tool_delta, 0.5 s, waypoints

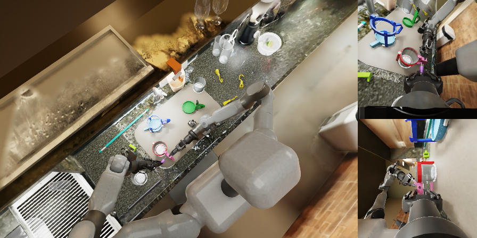R -51 1202 138, -74 -1 -67, 0 100 -2, 26. L -104 1196 96, 64 75 14, 70 -50 -51, 13. Camera 1272, 0 96 29, 100 0 0

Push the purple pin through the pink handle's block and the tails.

R500500500500500500474 L510500506500500500487
